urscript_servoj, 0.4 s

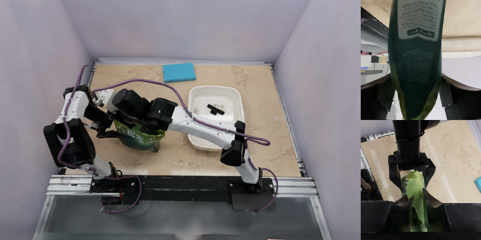R joints 74 121 132 -46 12 -5, 191 226 289, 41 71 -57, 91 -38 19, 15. L joints 16 88 65 -87 33 -57, 200 241 167, -13 -61 -78, 98 -19 -1, 73. Camera -179 9 929, 49 0 -87, 1 -100 0
servoj([1.2949, 2.1083, 2.3046, -0.7961, 0.2148, -0.0944]) # right
rq_move(213) # right
servoj([0.2825, 1.5314, 1.1418, -1.5217, 0.5804, -0.9931]) # left
rq_move(43) # left

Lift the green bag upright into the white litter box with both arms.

servoj([1.2828, 2.0171, 2.4370, -0.9008, 0.2877, -0.2359]) # right
rq_move(255) # right
servoj([0.0919, 1.4680, 1.3925, -1.5640, 0.7386, -1.2625]) # left
rq_move(161) # left
